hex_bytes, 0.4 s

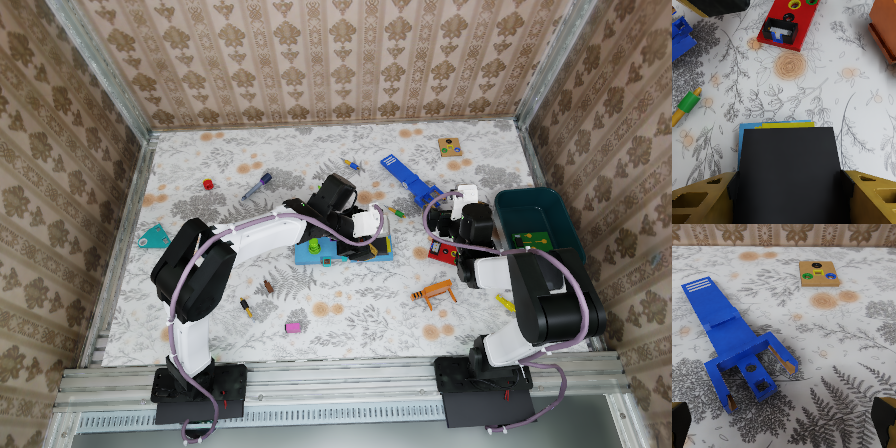R 263 850 528, -3 43 90, 100 -2 4, 93. L 63 844 435, 69 72 9, 3 9 -100, 51. Camera 939, -2 87 49, 100 2 0

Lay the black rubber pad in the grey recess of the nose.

8008008008008008000007837D08B88167EC7FC970
